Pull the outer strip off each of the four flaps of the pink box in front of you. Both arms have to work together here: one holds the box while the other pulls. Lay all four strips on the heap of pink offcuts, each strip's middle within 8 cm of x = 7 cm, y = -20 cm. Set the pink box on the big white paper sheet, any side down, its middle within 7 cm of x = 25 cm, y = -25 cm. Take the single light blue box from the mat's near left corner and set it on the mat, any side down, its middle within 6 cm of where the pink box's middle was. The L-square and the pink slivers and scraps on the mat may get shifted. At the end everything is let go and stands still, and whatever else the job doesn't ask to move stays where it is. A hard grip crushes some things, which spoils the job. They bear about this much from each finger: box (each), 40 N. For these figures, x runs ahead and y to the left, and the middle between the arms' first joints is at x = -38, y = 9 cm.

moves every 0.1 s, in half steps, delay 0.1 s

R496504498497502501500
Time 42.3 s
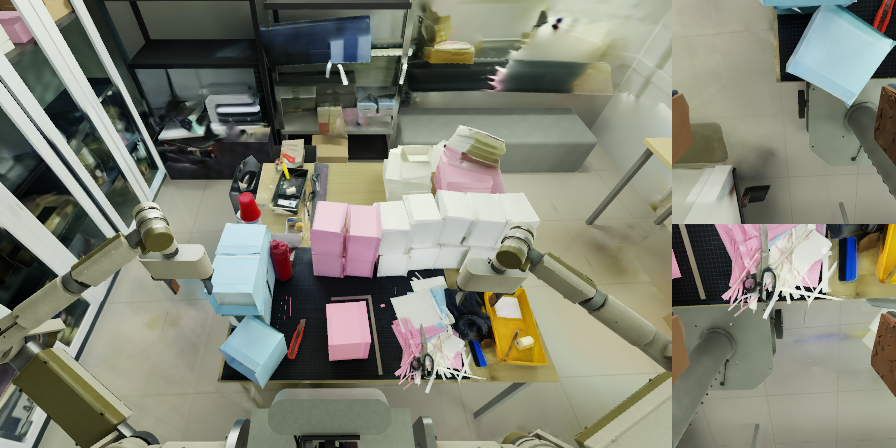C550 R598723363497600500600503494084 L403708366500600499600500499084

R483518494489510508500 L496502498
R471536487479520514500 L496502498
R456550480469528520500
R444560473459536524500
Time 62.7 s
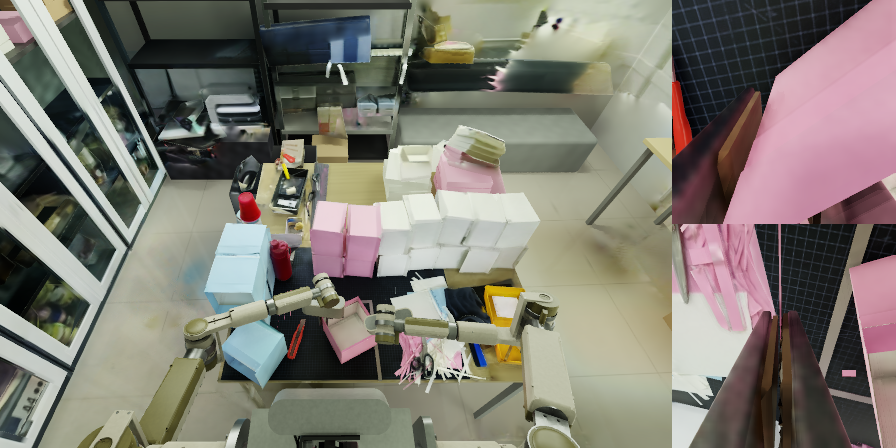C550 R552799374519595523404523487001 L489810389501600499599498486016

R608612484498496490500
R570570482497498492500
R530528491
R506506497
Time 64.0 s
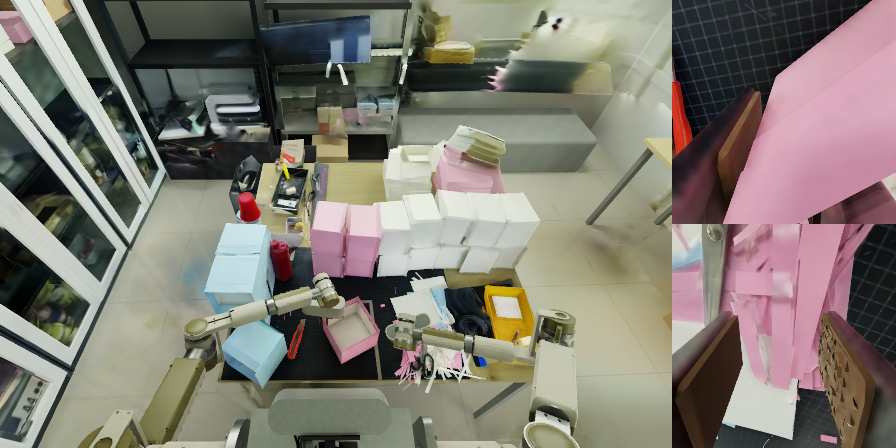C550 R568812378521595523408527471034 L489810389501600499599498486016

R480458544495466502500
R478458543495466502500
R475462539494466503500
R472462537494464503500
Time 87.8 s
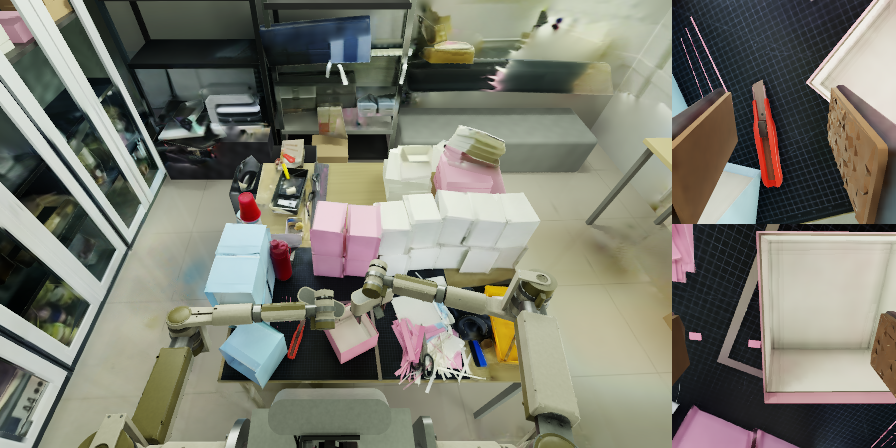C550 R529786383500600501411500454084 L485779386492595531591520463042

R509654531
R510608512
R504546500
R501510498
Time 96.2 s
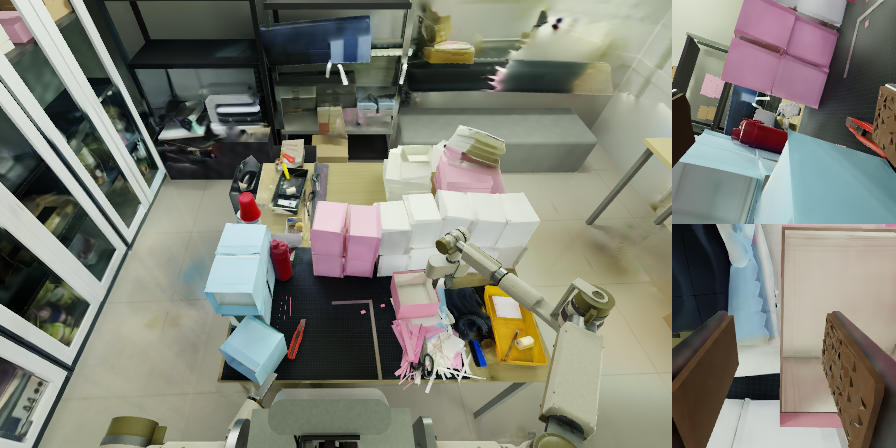C550 R598789414501600500400501491038 L457777325543511590529593475083

L500500496
hold
hold
hold
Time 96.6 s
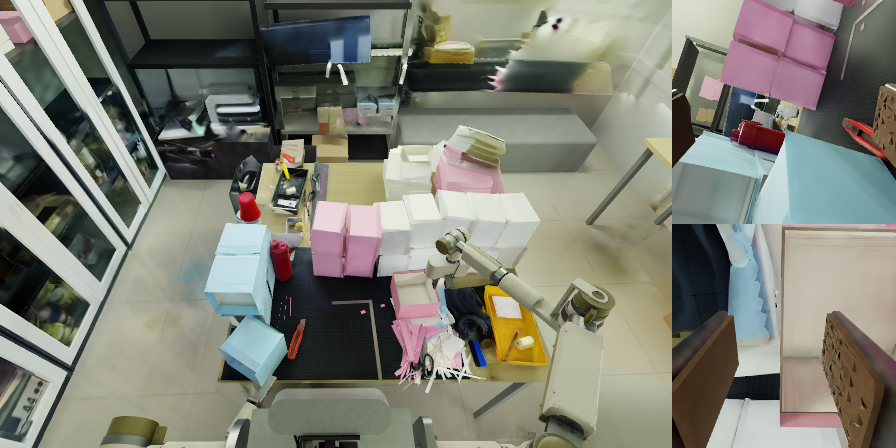C550 R598789414501600500400501491038 L457778324544511589528593475083

hold
L479512501504502505500
L429542497518504514500
L371570488530510525500
L333580475534522531500
L318572464530530533500
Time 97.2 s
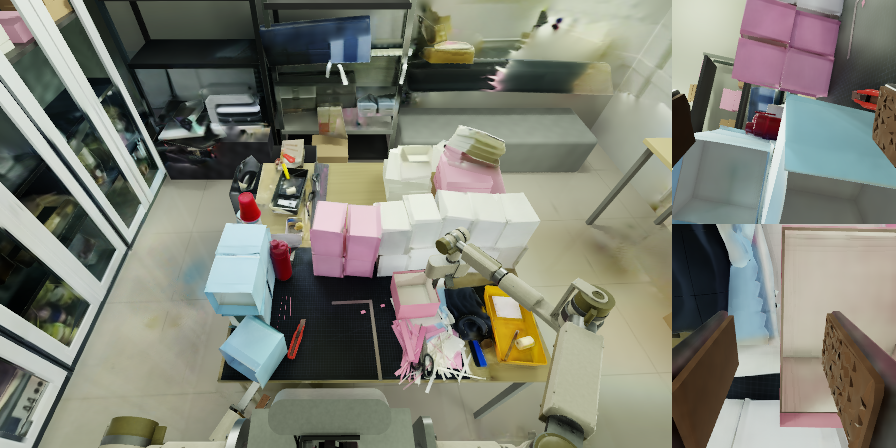C550 R598789414501600500400501491038 L439787321548502587517598488083

L333554461520532531500
L389530470510524519500
L453512487503508508500
L492502498
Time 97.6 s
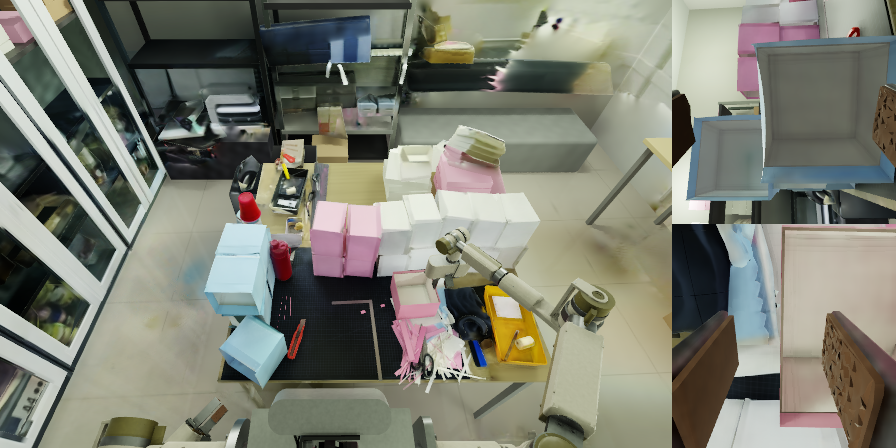C550 R598789414501600500400501491038 L410797315563501577499600499083

hold
hold
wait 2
L508500529502496501500
L531498601503488504500
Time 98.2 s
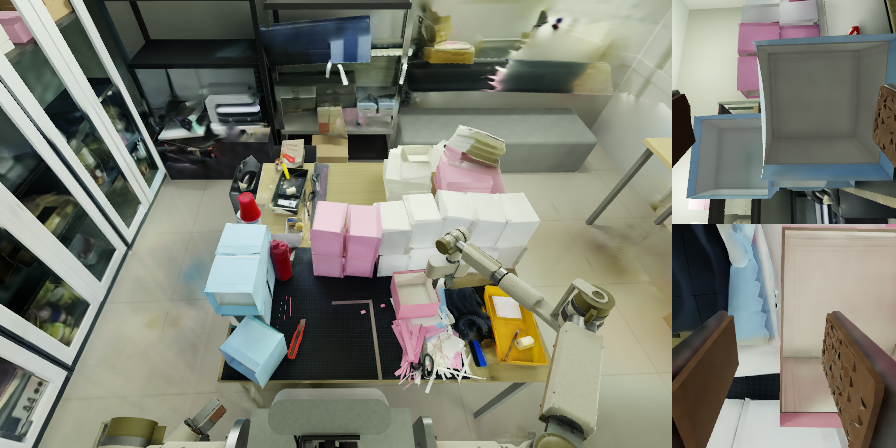C550 R598789414501600500400501491038 L410797316563501578499600499083

L557484673504480502500
L574462700504480497500
L579450674500486496500
L558456611500492496500
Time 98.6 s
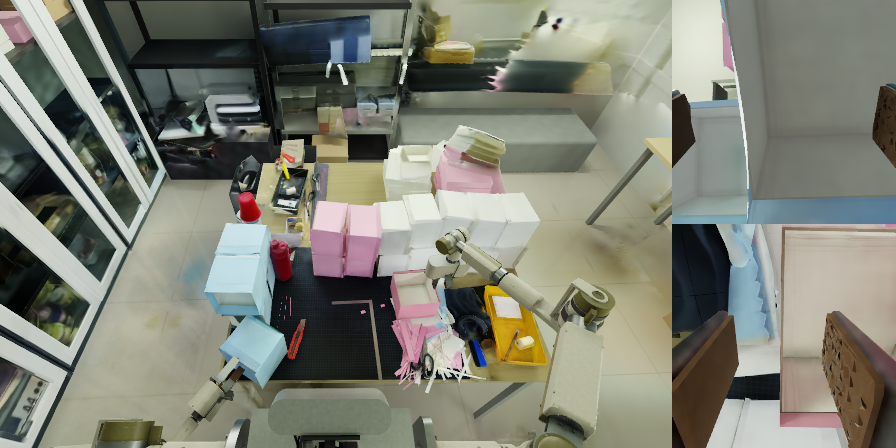C550 R598789414501600500400501491038 L422794349552502585498600499083

L526476545
L506494510
hold
hold
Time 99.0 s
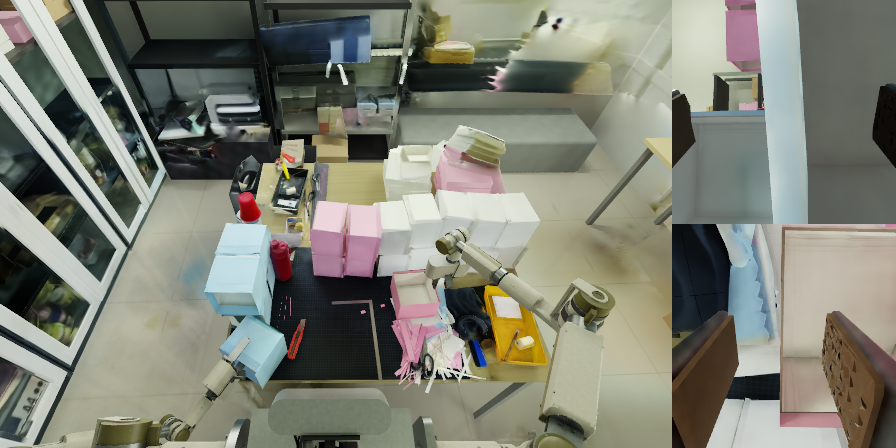C550 R598789414501600500400501491038 L427789359550501586500600499083

hold
L500500500500500500460
L500500500500500500460
L500500500500500500460
L500500500500500500460
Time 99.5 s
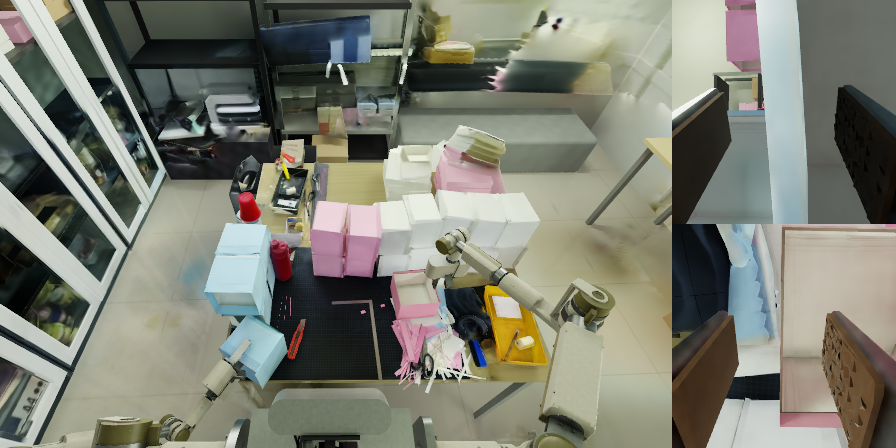C550 R598789414501600500400501491038 L427789359550501586500600499040

L500500500500500500473
L500500500500500500490
hold
hold
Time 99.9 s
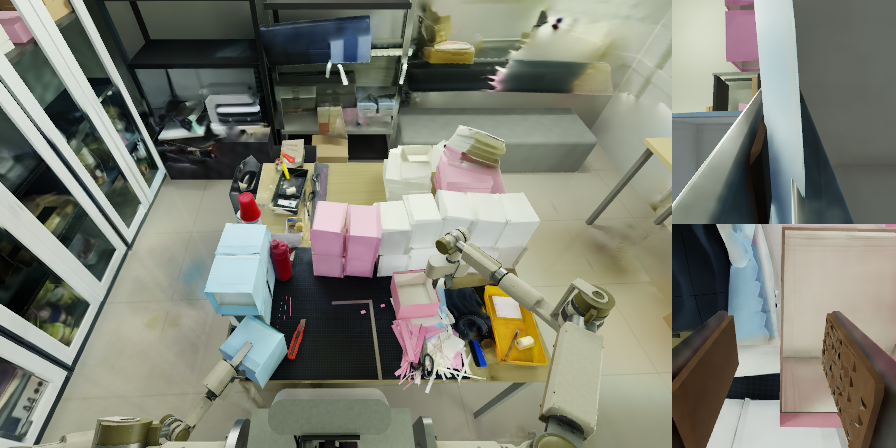C550 R598789414501600500400501491038 L427789359550501586500600499003

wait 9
L501498498
hold
hold
L500492500
L500486500
L505468491498490499500
L510450480498478499500
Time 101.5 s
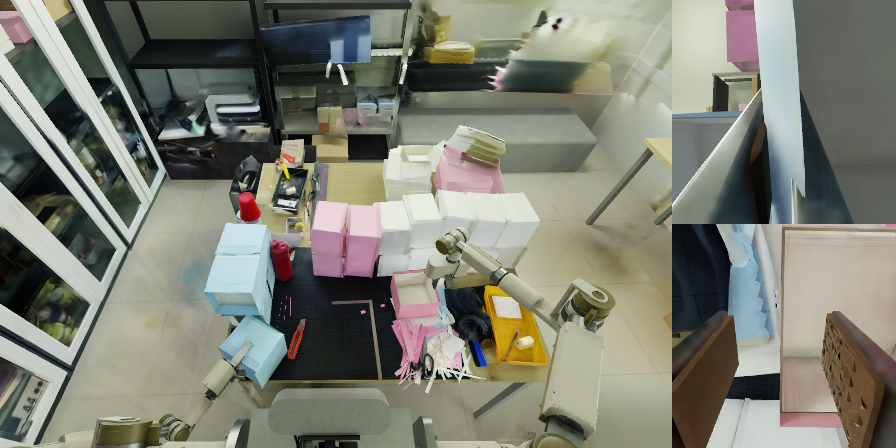C550 R598789414501600500400501491038 L428787359549501587499600499003

L541448481498480499500
L567452487499486497500
L581446492500490496500
L581448492499490497500
